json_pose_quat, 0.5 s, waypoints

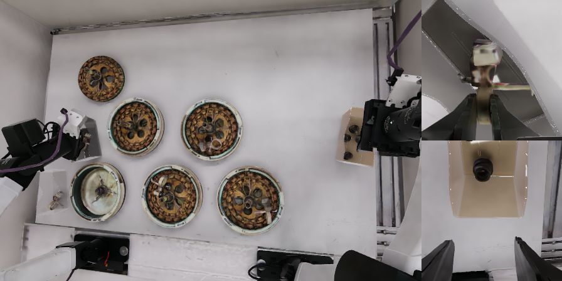R 327 -455 127, 2 0 -100, -15 -99 -1, 45. L 342 369 47, 44 5 -90, -41 -88 -25, 10. Camera 292 -197 698, 9 19 -98, 2 -98 -19
{"right": {"position": [0.327, -0.455, 0.127], "rotation": [0.002, -0.997, 0.077, -0.011], "gripper": 0.045}, "left": {"position": [0.342, 0.369, 0.047], "rotation": [0.078, -0.945, 0.232, -0.215], "gripper": 0.010}}

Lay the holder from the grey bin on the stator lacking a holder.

{"right": {"position": [0.327, -0.455, 0.128], "gripper": 0.046}, "left": {"position": [0.330, 0.342, 0.126], "rotation": [0.082, -0.938, 0.243, -0.235], "gripper": 0.000}}
